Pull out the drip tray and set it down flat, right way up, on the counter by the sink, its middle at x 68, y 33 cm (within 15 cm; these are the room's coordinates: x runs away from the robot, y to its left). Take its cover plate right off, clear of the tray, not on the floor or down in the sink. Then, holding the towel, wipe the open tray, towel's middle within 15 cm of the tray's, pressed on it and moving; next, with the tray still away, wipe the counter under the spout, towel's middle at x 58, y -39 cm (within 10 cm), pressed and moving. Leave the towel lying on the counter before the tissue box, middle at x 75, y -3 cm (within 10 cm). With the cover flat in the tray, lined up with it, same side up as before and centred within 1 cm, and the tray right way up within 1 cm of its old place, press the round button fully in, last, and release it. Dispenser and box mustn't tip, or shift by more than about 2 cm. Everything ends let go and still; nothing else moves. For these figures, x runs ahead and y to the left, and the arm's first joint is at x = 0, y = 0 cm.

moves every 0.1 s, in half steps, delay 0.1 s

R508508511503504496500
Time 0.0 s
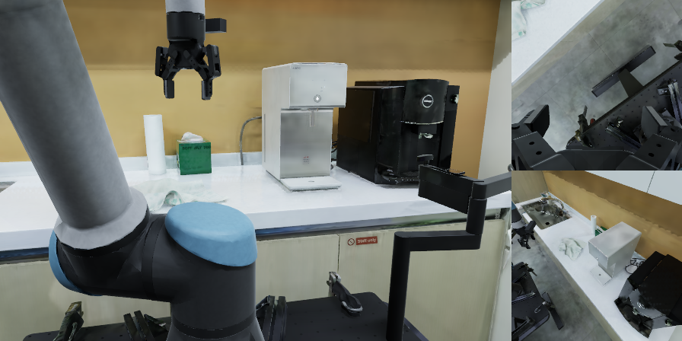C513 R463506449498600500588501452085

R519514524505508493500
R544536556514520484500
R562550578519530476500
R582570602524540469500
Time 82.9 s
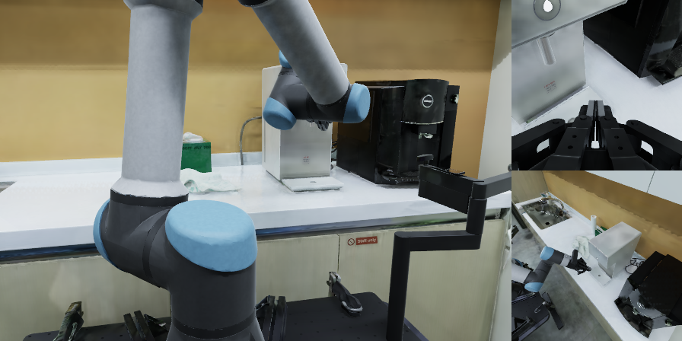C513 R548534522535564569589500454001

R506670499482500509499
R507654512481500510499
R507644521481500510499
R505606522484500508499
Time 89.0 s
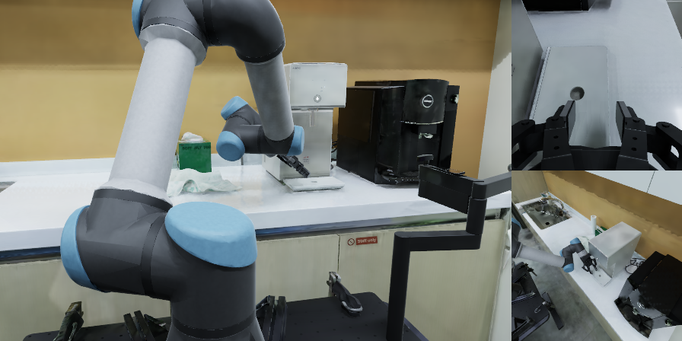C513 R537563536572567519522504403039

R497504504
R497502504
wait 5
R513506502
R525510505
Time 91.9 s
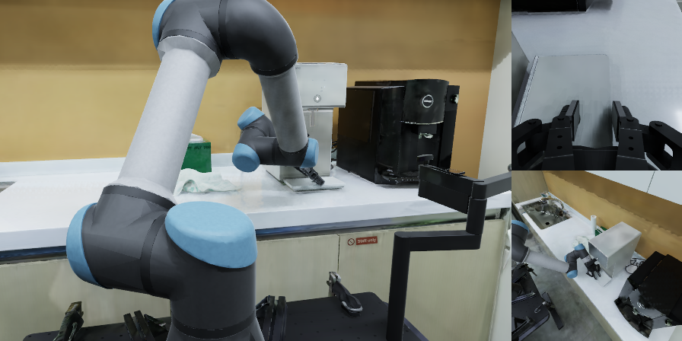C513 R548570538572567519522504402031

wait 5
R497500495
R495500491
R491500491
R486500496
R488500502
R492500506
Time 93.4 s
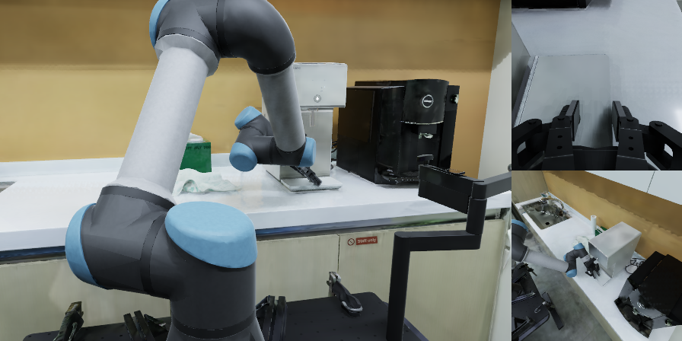C513 R546570538572567518522503402031

hold
hold
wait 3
R500500500500500500514
R501498497500500500508
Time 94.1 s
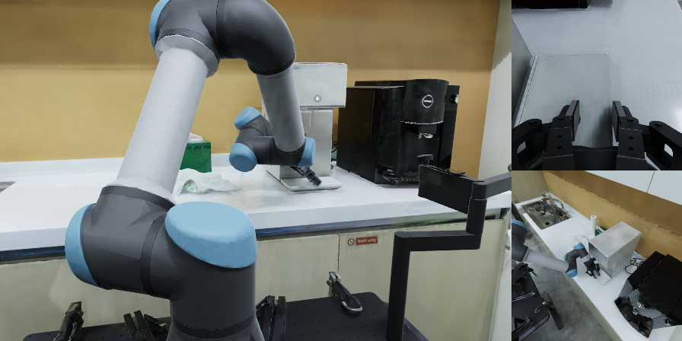C513 R546570538572567518522504402031

R501498497500500500508
hold
R502482499
R501468497
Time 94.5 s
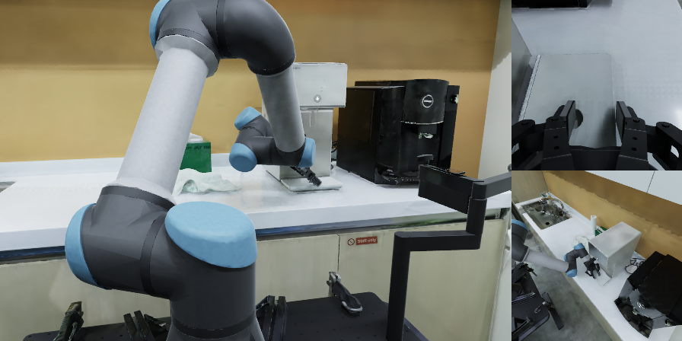C513 R546571538572567518522503402039

R498448471
R494440446
R491418407
R489406386
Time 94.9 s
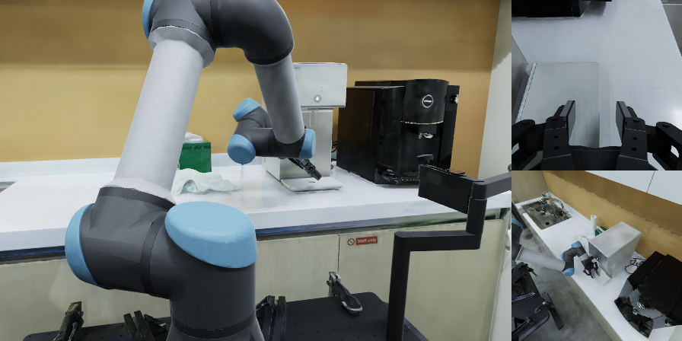C513 R545562530572567518522503402039

R495376394502500499461
R499356417502500499461
R509348461503478496464
R512354484503456494479
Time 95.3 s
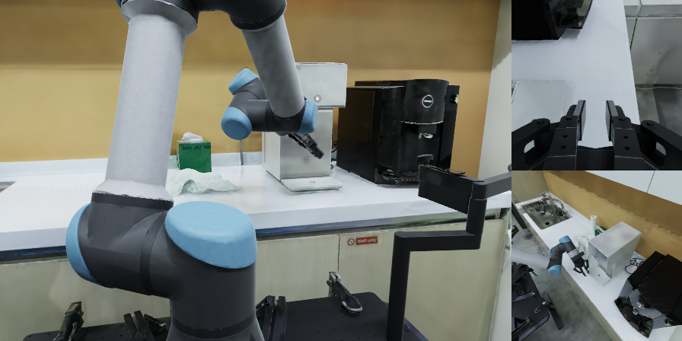C513 R544542516572567520523504403013

R516382512504438491500
R515402519503434489500
R513426525503432489500
R511432526503432489500
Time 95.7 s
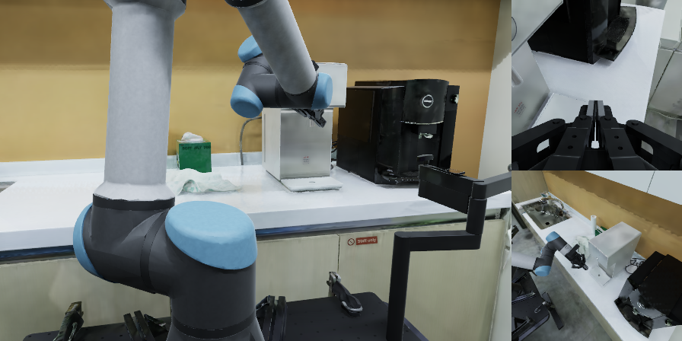C513 R546522518563563546557503418001

R511438524504436491499
R510440522504440491499
R508454514503456494499
R506466508503472494499
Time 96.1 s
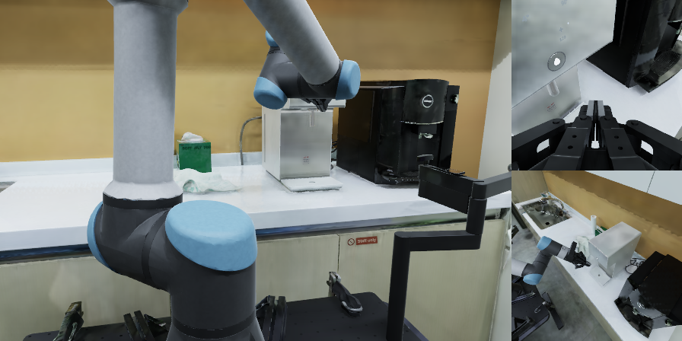C513 R547512523543559569584501446001

R505482502503488496499
R506486499
R503490496
R503490496
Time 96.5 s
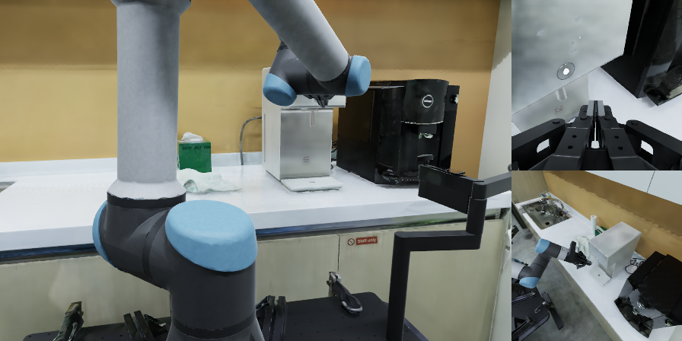C513 R547510524537558573589500455001

R503492496
R503492496
R503494496
R502496499
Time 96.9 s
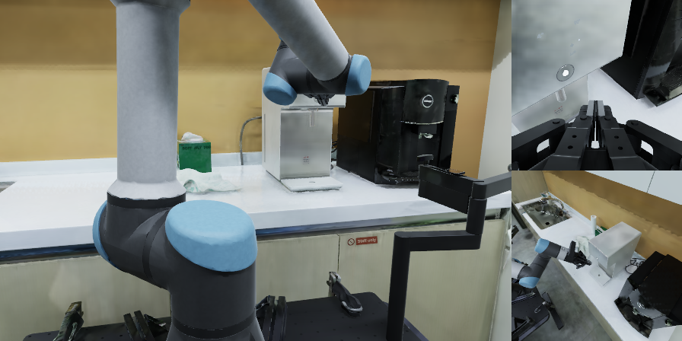C513 R547509524537557573589500454001

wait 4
R497500511
R494500523
R492500536
R490502541
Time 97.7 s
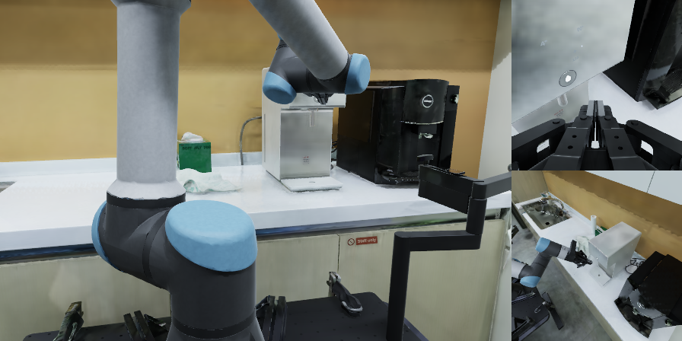C513 R547508526538557573589500454001

R492502536
R493504529
R497504515
R497504511
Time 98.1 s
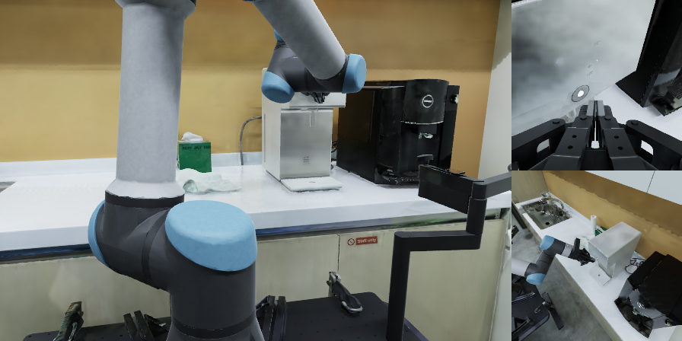C513 R546508531538557573589500454001

R498504505
R498504505
R498504505
R497504506
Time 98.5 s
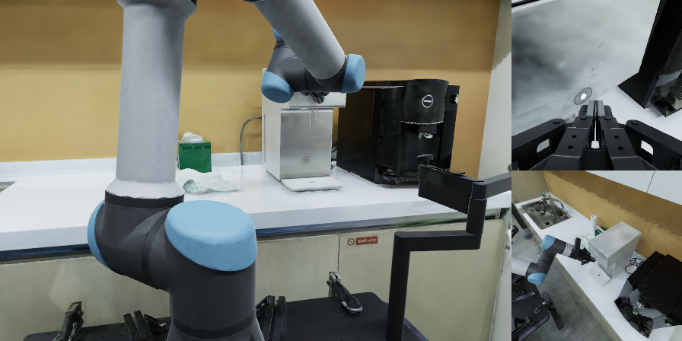C513 R546508532538557573589500454001

R498504505
R498502505
R500502504
R498502505
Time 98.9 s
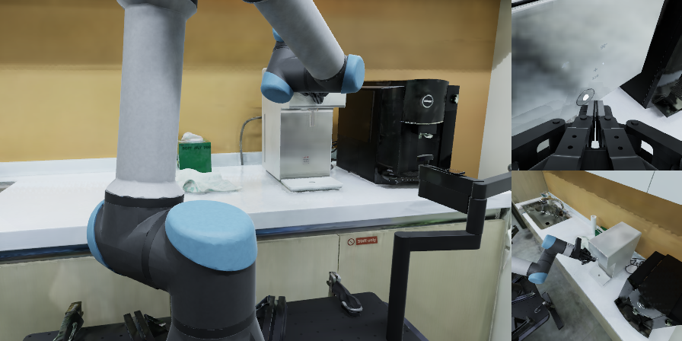C513 R545508533538557573589500454001

R499502503
R500500504
R499500503
R498500505
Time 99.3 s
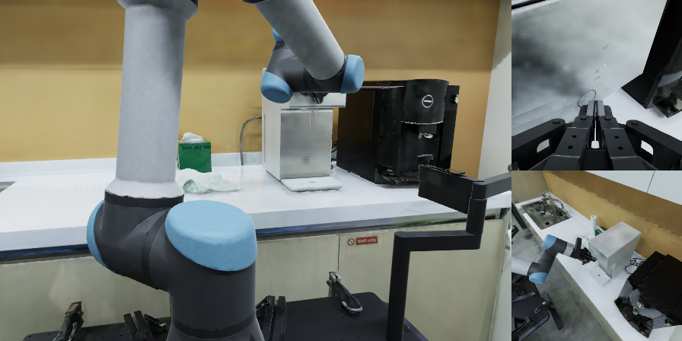C513 R545508534538557573589500454001

R497502504
R497502504
R500500500
R500500500
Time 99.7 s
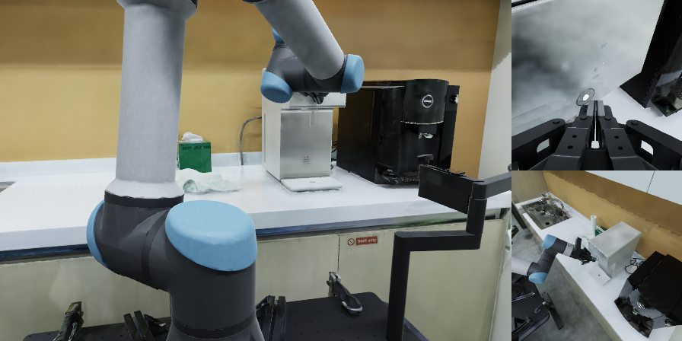C513 R545508533538557573589500454001

hold
hold
hold
R504500486
R506500474
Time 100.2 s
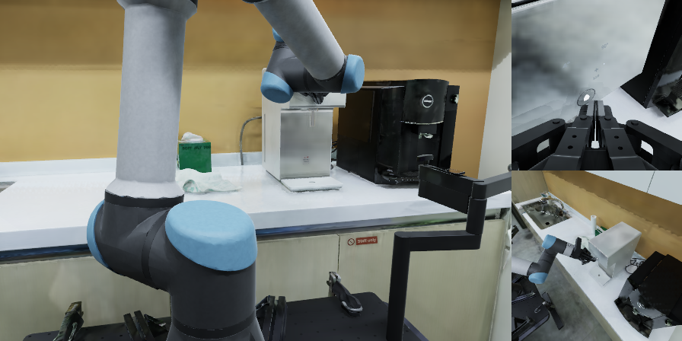C513 R545508533537557573589500454001

R511500449500502500540
R515498435500502500540
R522498409500502500540
R523496395500500500540
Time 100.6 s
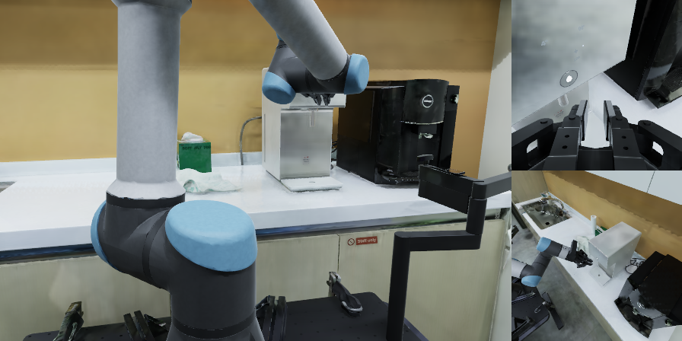C513 R548509522538557573589500454030

R519498408500500500540
R513496436499500498540
R505498472499500498529
R501498486500500500516
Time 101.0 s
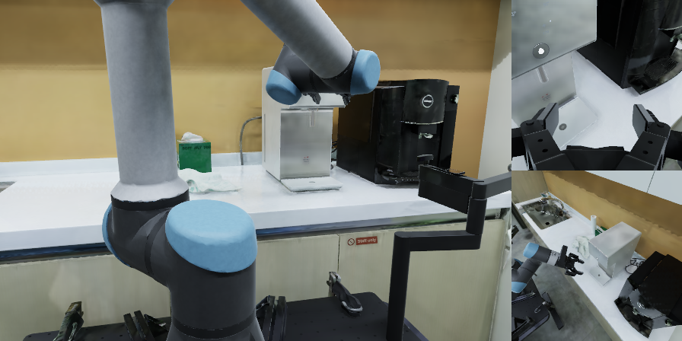C513 R551509510538557572589500453075

hold
hold
hold
hold
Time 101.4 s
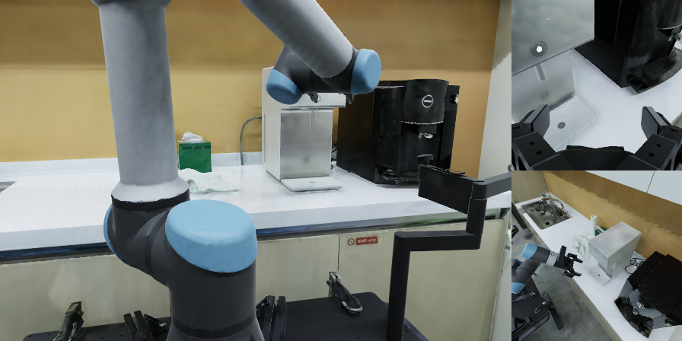C513 R551508509538557573589500454085

hold
hold
hold
hold
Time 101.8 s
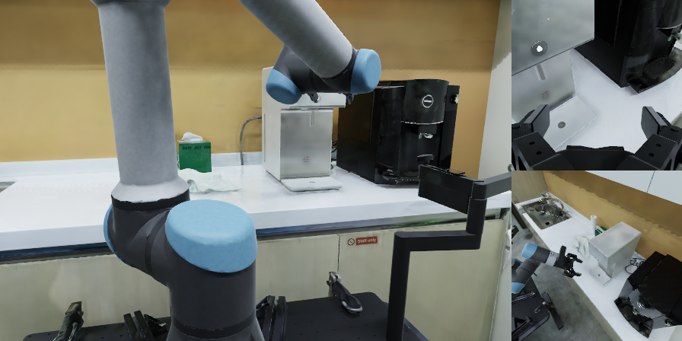C513 R551508509538557572589500454085

hold
hold
hold
hold
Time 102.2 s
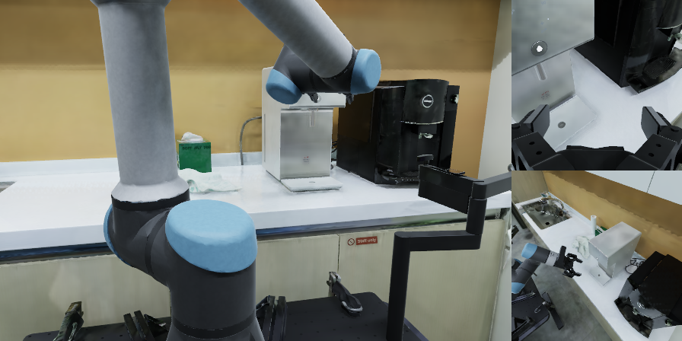C513 R551508509538557572589500454085

hold
hold
hold
hold
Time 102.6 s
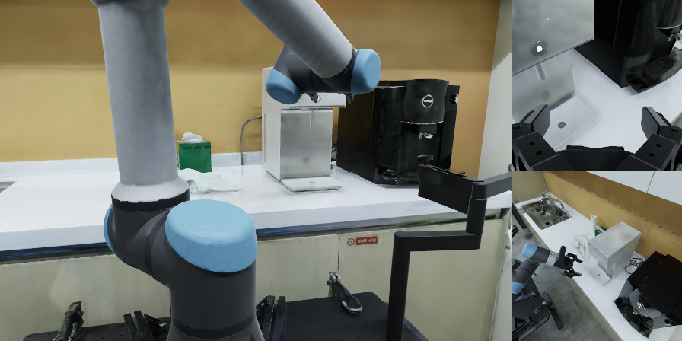C513 R551508509538557572589500454085

done
